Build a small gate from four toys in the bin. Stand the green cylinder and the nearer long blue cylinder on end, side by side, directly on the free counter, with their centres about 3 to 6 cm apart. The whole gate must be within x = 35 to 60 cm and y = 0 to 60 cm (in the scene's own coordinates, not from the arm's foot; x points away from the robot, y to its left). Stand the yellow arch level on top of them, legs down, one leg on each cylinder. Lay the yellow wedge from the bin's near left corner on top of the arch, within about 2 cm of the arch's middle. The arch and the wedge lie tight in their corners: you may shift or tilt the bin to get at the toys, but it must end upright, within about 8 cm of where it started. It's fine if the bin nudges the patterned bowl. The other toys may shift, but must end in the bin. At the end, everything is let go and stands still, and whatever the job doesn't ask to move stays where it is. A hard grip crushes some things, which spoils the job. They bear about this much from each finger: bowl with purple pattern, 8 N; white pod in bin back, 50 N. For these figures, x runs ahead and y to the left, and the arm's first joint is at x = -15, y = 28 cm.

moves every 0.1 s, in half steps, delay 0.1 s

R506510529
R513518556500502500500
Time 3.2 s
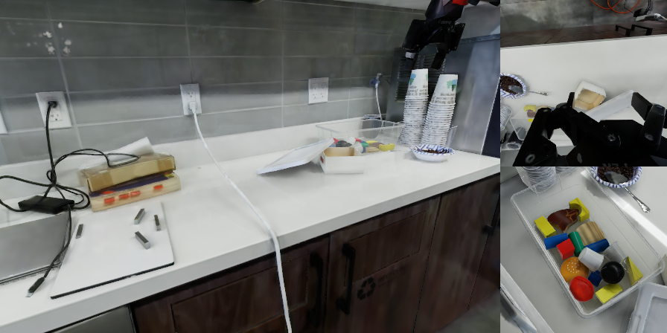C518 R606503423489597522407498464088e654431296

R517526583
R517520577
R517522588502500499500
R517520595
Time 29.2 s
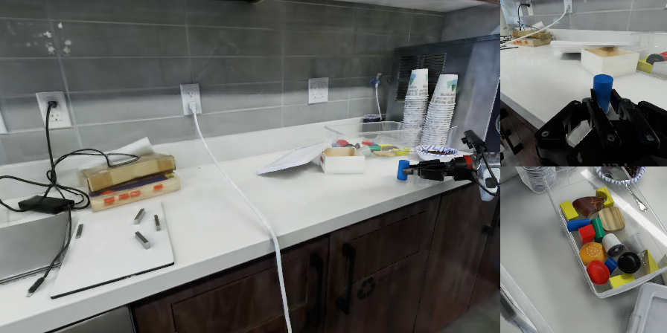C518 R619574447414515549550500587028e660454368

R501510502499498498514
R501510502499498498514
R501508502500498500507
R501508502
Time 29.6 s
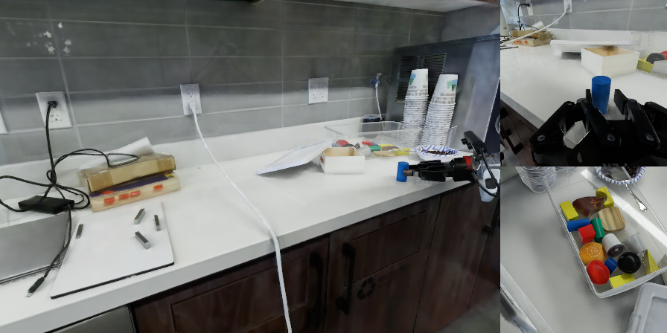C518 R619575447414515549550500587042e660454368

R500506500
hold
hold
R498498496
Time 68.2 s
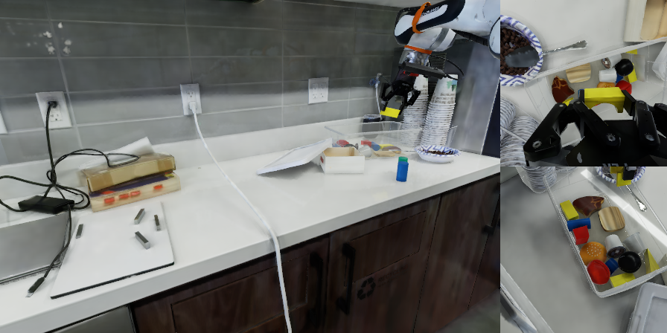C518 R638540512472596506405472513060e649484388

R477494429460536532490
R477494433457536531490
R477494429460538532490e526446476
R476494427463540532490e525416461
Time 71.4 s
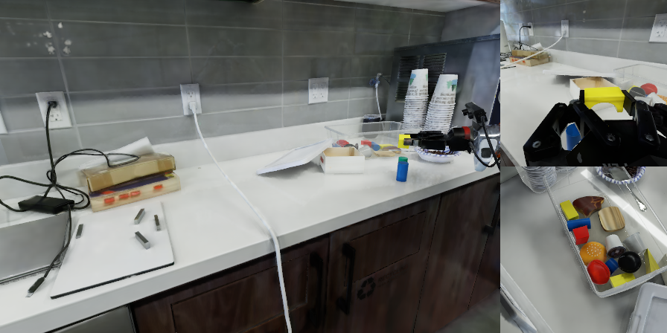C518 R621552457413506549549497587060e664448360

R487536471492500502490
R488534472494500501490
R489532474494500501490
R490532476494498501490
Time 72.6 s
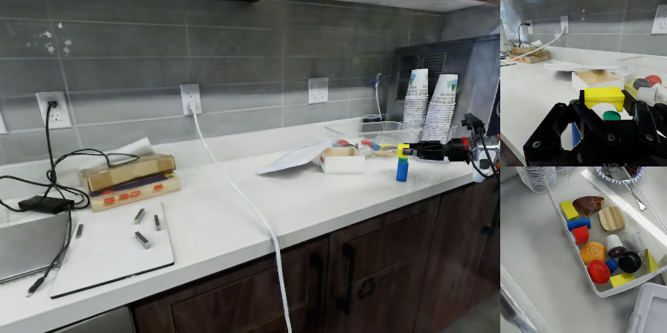C518 R620559455413506550550499587060e666451363

R497500490
R499498494
R501496497
R501496497
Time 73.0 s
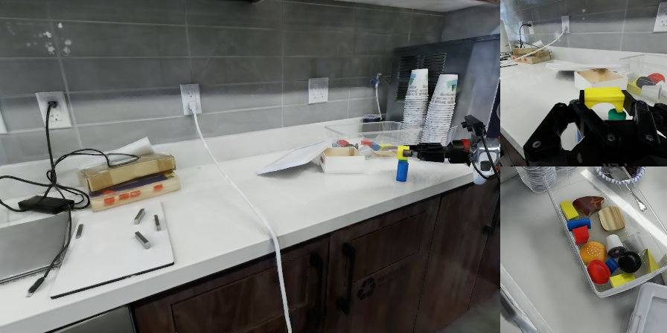C518 R619560454413506549549500587060e666451363

R500496500
R500496500
hold
hold
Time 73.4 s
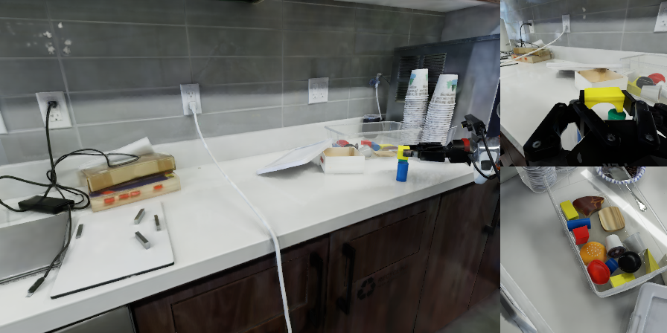C518 R620560454413506549549500587060e666451363

hold
hold
hold
hold
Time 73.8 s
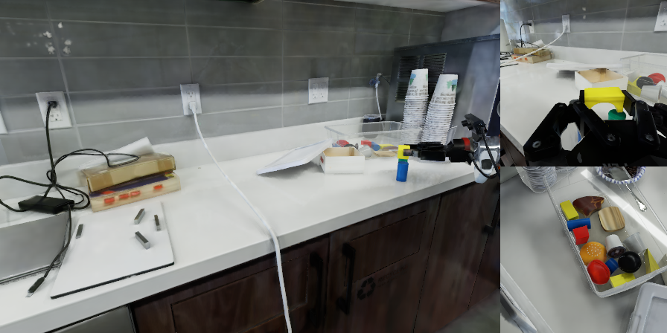C518 R620560453413507549549500587060e666451362

R502508499
R504514498
R504516498
R504520500
R505520502
R504522503
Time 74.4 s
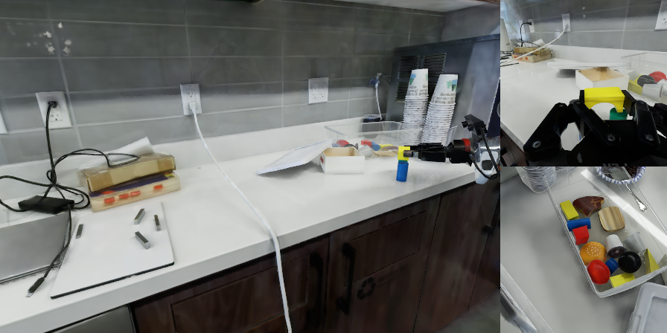C518 R619560453413507549549501587060e666451362

R504520504
R504518504
R504516504504500500520
R505514506504500500520
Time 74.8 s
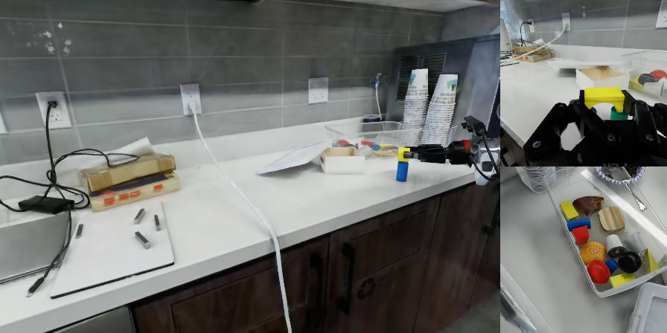C518 R619561453413508549549502587060e666451363

R505514506504500500520
R505512506504500500513
R505510506504500500505
R503506505
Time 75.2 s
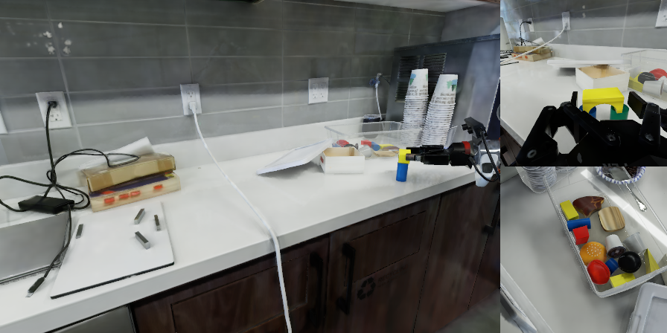C518 R620563453413508549549501587080e667452364

hold
R499496503
R500492500
R499492498
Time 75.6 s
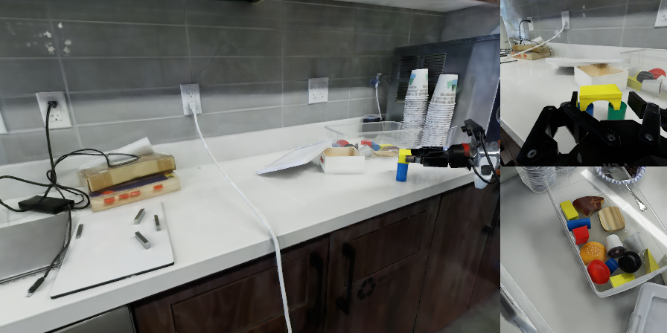C518 R620564454413507549549500587080e667453365

R498494496
R498496496
R509458491501498497500
R520420486502496495500
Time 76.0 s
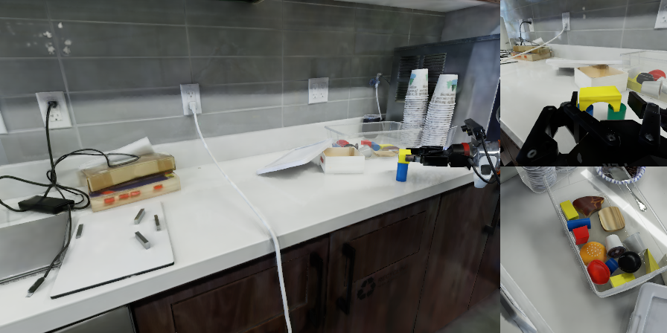C518 R620563454413506549549500587080e667452364

R522384486505490488500
R520360486509486482500
R509372491511478474500
R498396496515474468500
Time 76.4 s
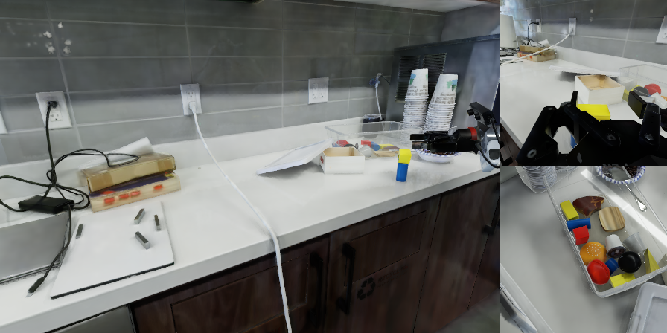C518 R623550454410508543543491590080e665447358

R492436511516472465500
R489472528517472462500
R487498540517470462500
R486508547519470461500
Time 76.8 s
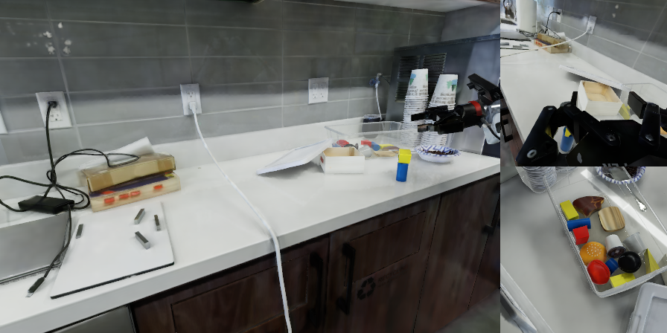C518 R623538454407519530525475593080e661441351

R487512554522468460500
R489514557525468461500
R490514559526468462500
R490514561526468462500
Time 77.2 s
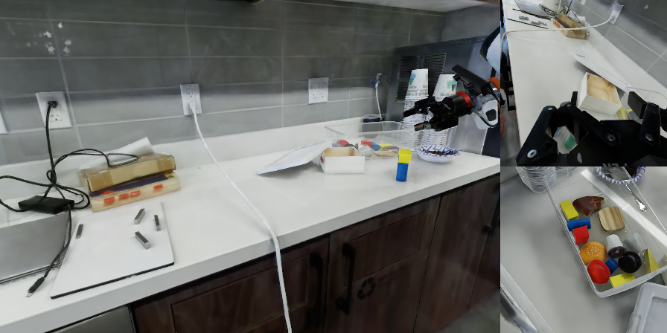C518 R621538458408535517502462593080e660443354

R491514563528468461500
R490512564528468463500
R489510566528468463500
R488508569528468463500
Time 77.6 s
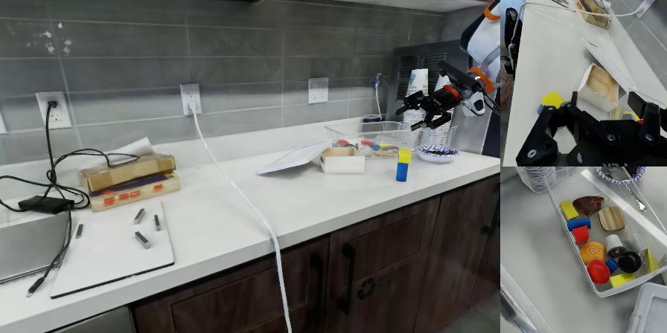C518 R621540464414551506478453585080e658445358

R486508579528468463500
R484506584530466462500
R483506591531466464500
R483506594531466464500
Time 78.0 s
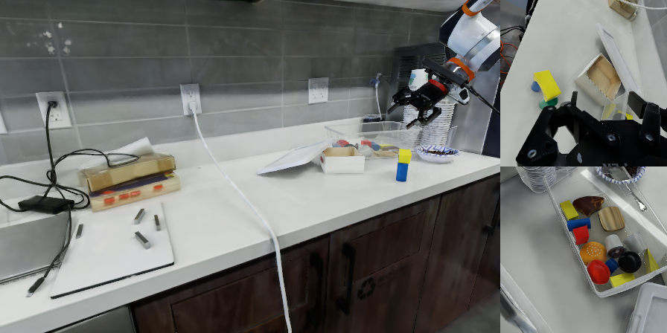C518 R620540471425566498454449573080e656448363

R482506597529466465500
R483504598529466465500
R482502601530466467495
R480502602532466466495
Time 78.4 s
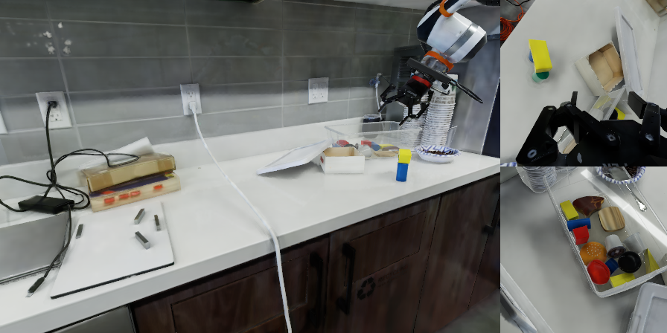C518 R618541481439579495432452556080e652454369

R479502600532466466495
R477500601532466466500
R475498602532466466500
R475496602532464466500
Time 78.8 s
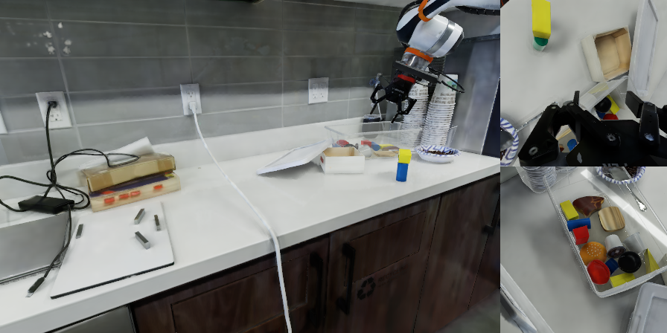C518 R617542492456590496416460536074e648461376

R475496600530464467500
R475496600530464467500
R475504596528464468500
R475510591528464468500
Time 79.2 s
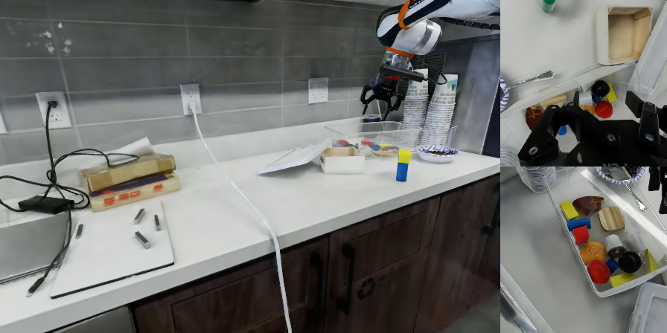C518 R616542503474596503405474516074e642469382

R476536582527468473500
R477556570522472478500
R480558562520478483500
R482556554519482488500
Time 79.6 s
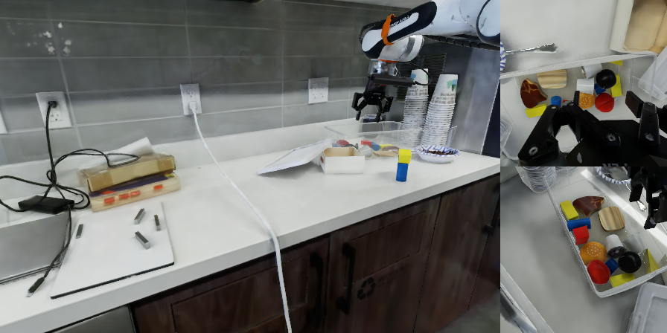C518 R614549512487599509401487499074e637479386

R483546547516486492500
R481534539515488495500
R481524534513490495500
R481516530512492496500
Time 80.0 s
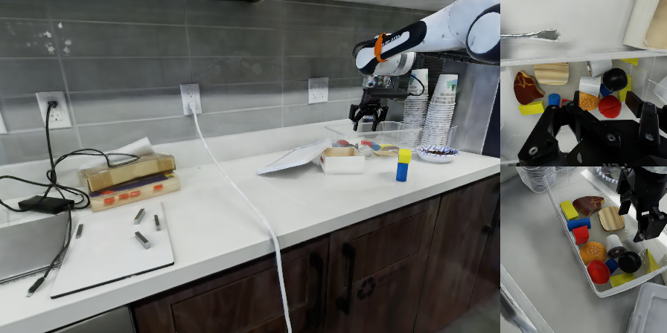C518 R614559516492599512401493493074e635485388

R480510528510494497500
R480508528511494499500
R480506528511494499500
R480508528511494499500
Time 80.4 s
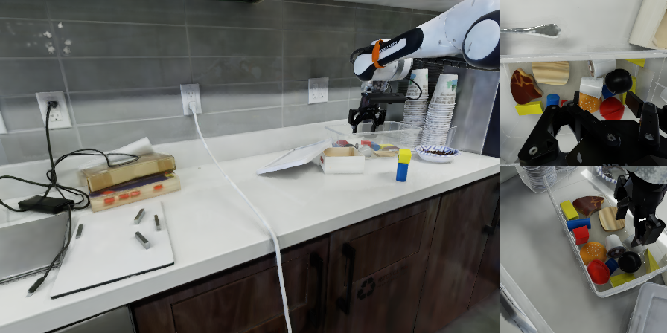C518 R614562517494599513401495491074e635488389

R482508527511494499500
R481504525511494499500
R480498523511496499500
R480492522510496502500
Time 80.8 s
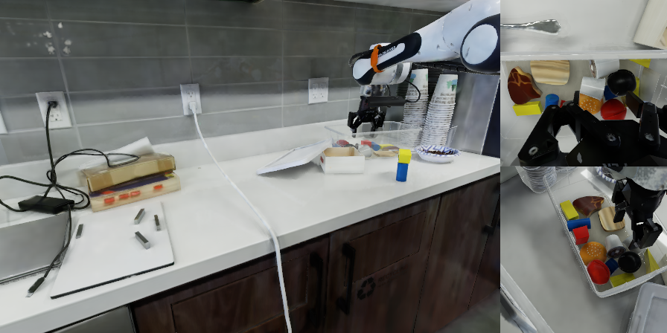C518 R614565517495599513401496489074e634490389

R481488521510496502500
R480488519508496503500
R482488518508498503500
R483490515505498502500
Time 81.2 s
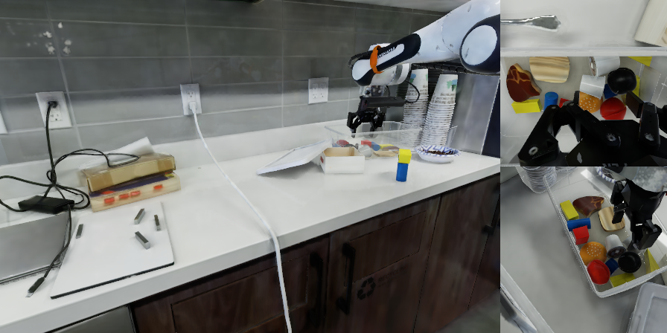C518 R614564518495599515401497488074e634490389

R488494511
R492498506
R497502504
hold
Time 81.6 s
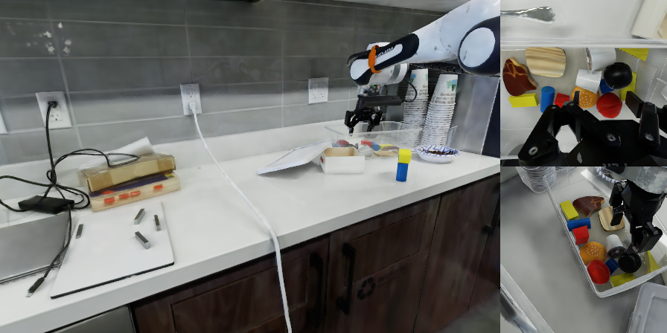C518 R612563520495598517401497487074e633491390

hold
hold
hold
R500498496
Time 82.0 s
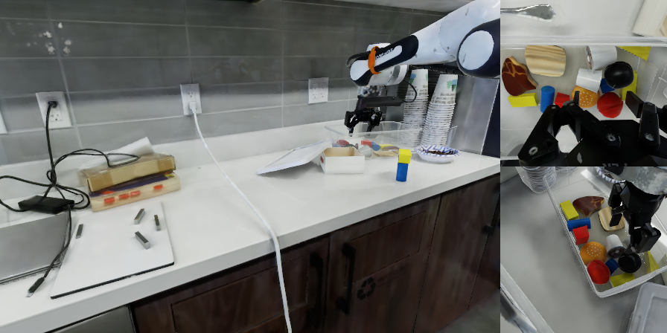C518 R612564521495598518401497487074e633492390

R500498496
R500500496
R502500495
R502500495
R509516473488500499500
R513532451476500497500
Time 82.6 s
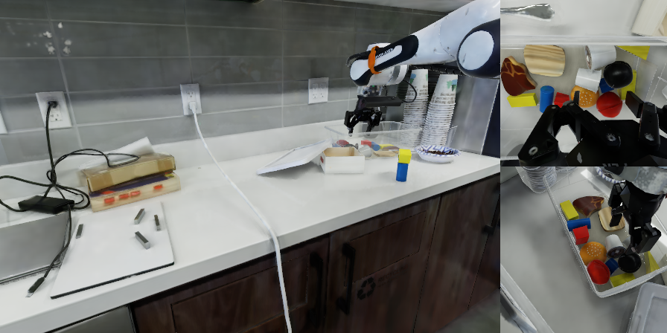C518 R612564520494598517401496487074e633492390

R518544442473500496500
R516550447474500497500
R511552465484500499500
R506552481490500498500e503528505
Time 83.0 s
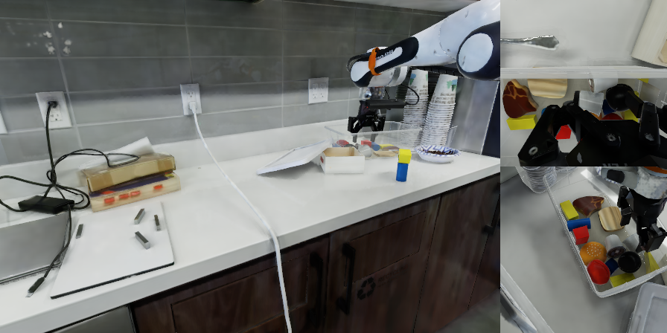C518 R614570512496600504401496488074e634493390

R504548491
R502544495
R501532497498500501500
R501524502e502518504
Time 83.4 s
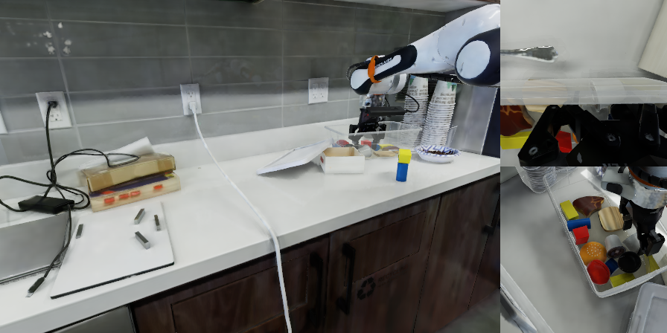C518 R615577509496600499401496488074e634496391

R503516505
R504508507
R516504510
R529502512
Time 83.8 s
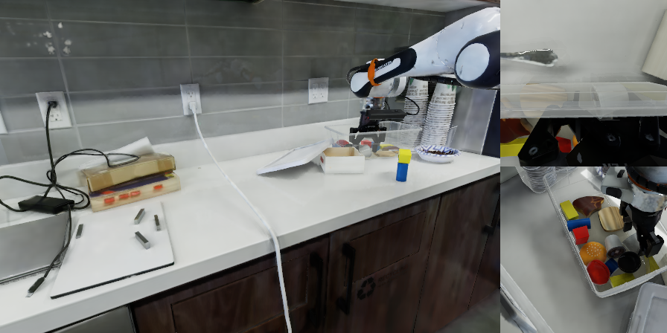C518 R615579508497600498401496488074e634497391

R541502515
R550502515
R548502516
R543502514
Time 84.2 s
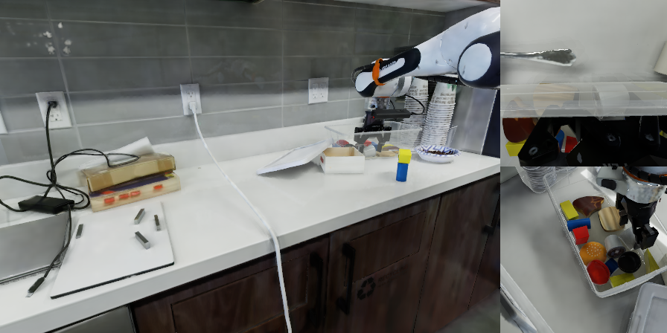C518 R621579509496600498401496488074e636497391

R534502514
R519502511
R514504511
R513504509
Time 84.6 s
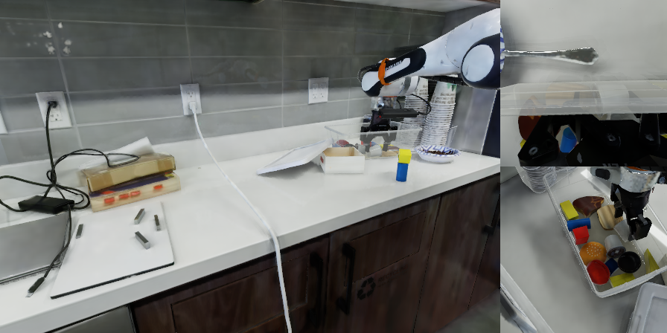C518 R627579510496600499401496488074e639498392

R517504507e505504502
R519502506e507500501
R522502507e509498500
R519502506e507498501
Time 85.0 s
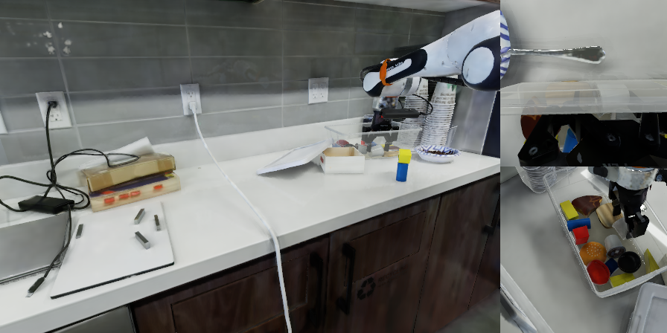C518 R629579511496600500401496488074e639499392

R513502504e504496500
R506504504e502494499
R504504503e502492499
R504504503e502492499
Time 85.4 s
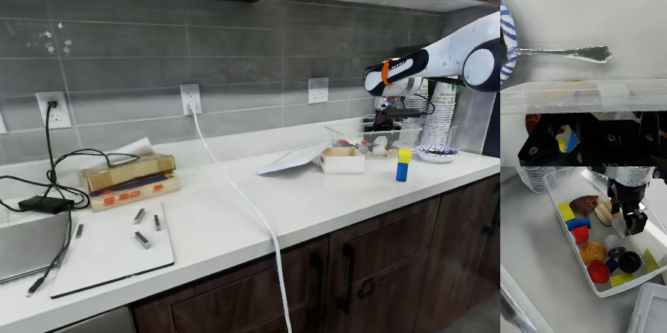C518 R630579511496600500401496488074e640499392

R504504503e502492499
R504502503e502492499
R504502503e502490499
R504502503e501490497
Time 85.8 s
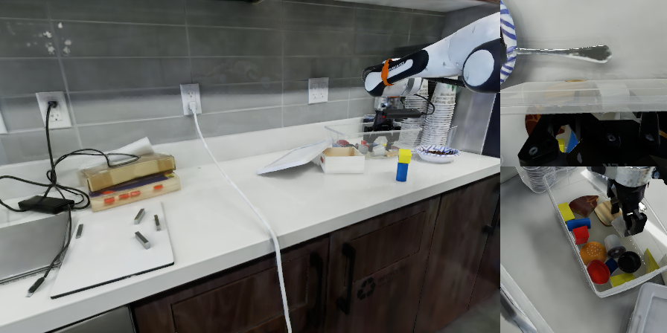C518 R630579511496600500401496488074e640500392

Re501488497
Re501486497
Re499482498
Re499480498
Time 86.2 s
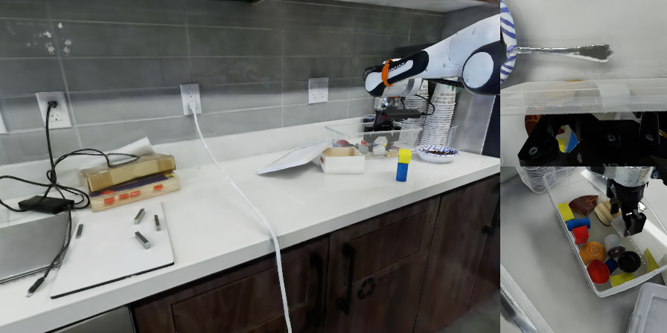C518 R630579512495600500401495488074e640501392

Re498480496
Re498478496
R499470498502500499500e497464495
R496440497e496452493
R482420496503500505495
R468410489501498511495
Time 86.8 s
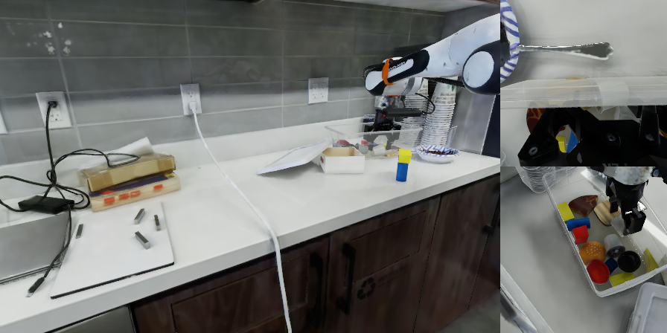C518 R631577513496600501401496488074e640500392

R438422480497496524491
R414440472492492538495
R428466474493494535500
R424482478494492537494
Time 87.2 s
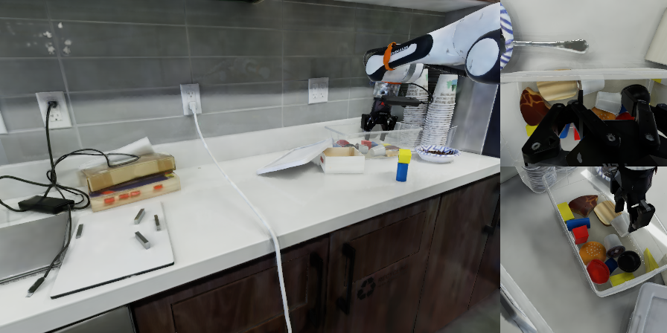C518 R623566512486599501402487486064e640496391

R414490481496492540494
R417494482496492536495
R412510482498492535495
R411522484497492533495
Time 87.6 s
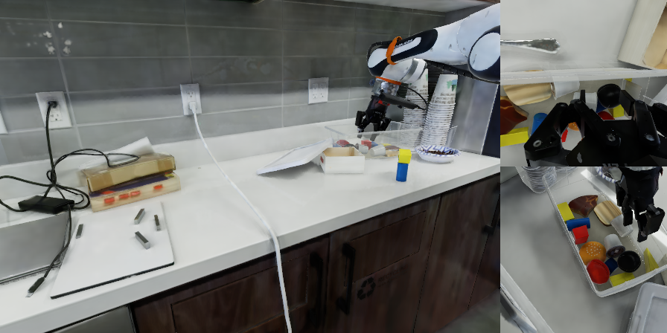C518 R613565510470596499406471484057e641495391

R428522487498494528500e500504500
R445534492499496521500
R456538498500498513500
R466530499501498511500
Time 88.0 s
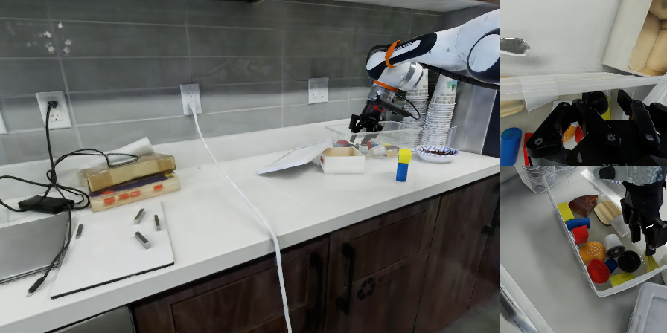C518 R605569508461592495410461482053e641498392

R470528502502500508500
R473524505504500507500
R476516505504500507500
R476516505504500507500
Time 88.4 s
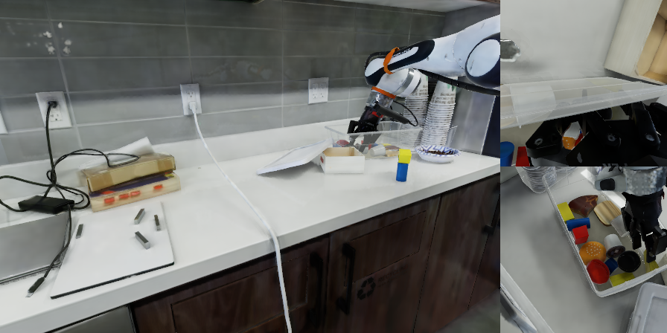C518 R604574507460591494410459482053e641500392

R478516505503500505500
R478514505503500505500
R478512505504500504500
R477510507504500504500
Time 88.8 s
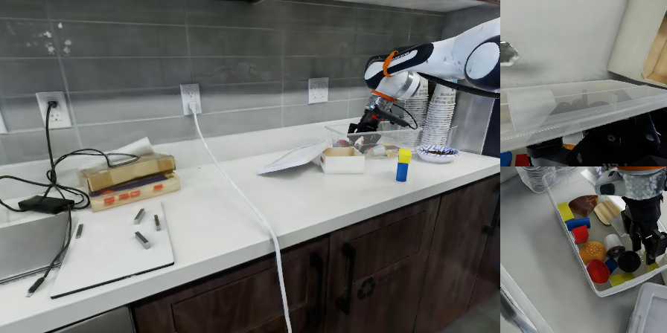C518 R603577507460591493411459482053e641501392

R478510505503500505500
R478512500
R479518499
R479516499
R479516499
R479516499
R479516499
R479516499
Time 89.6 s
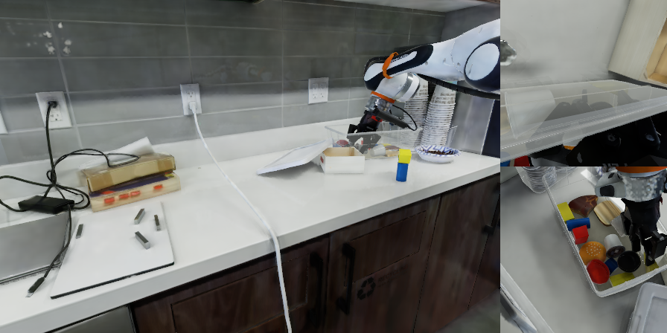C518 R603578507459591494411459482053e641502392

R483516497
R488516495
R494516492
R495514491
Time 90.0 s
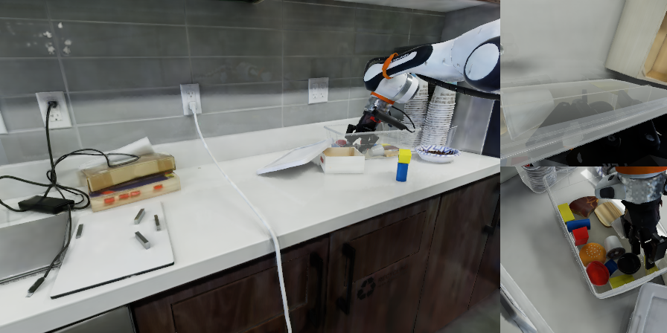C518 R601578508456590495412456482053e641502392

R497514490
R498514492
R498514492
R498514492
R498514492
R498514492
R498514492
R498514492
R502514495
R507512496
R512512501501500497500
R519510506504500498500e504498500
R525510510
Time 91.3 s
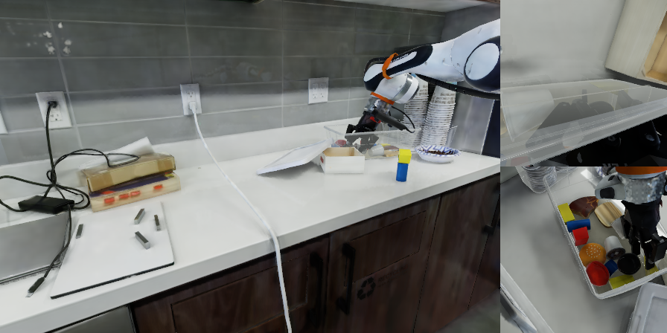C518 R601578508456590495412456481053e641501392

R533510512505500497500
R539508516507500496495
R542508517507500496495
R542508517507500496494
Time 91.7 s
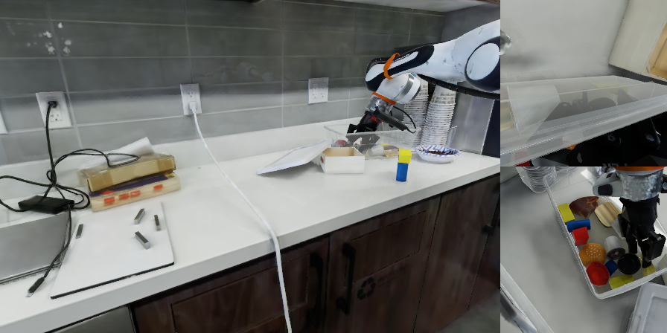C518 R603577510455589498412456480050e642501392

R543512514507500496500
R538512512504500496500
R533512508
R529510503
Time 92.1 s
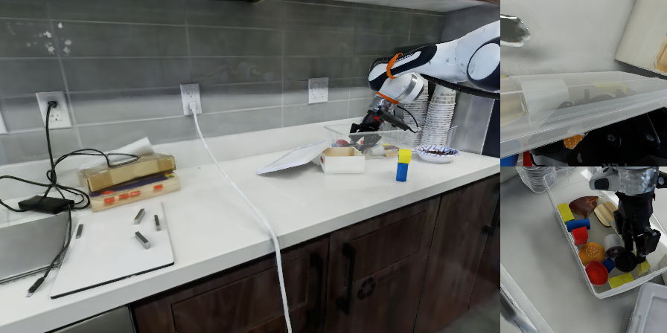C518 R605577512455589500413456479046e643501392

R525510501e506498499
R521500494497500495500
R519490488495500494500
R520468486495500494500
R519446484493500495500
R514432493495504487506
R512422501499506480506
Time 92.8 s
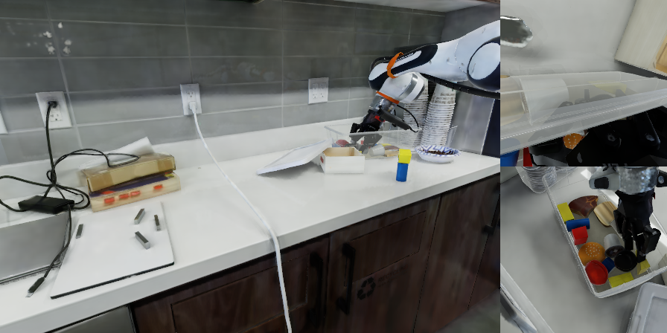C518 R606576512455589500413456479047e643501392

R505426513505512470516
R498440519508514467511
R497452521510516466509
R502466513507514474500
